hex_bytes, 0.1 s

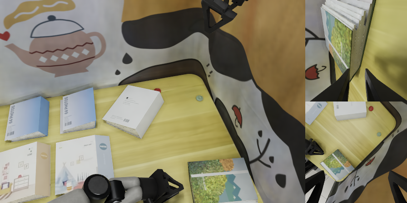R 141 327 489, -20 97 13, 55 0 83, 88. L 71 745 275, 82 54 20, -52 84 -17, 21. Camera 791, 0 78 62, 100 0 0

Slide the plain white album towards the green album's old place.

80080080080080080000B7BE7F37F37F77E27CCC1A
